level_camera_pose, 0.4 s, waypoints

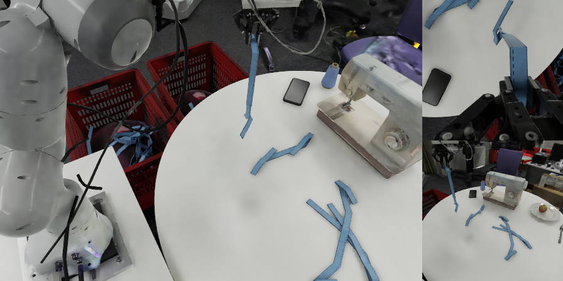R 123 473 769, -1 100 -1, -100 -1 -9, 20. Camera 843, 0 77 64, 100 0 0
R531618442499600499400499491020

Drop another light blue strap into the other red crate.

R531618442499600499400499491000
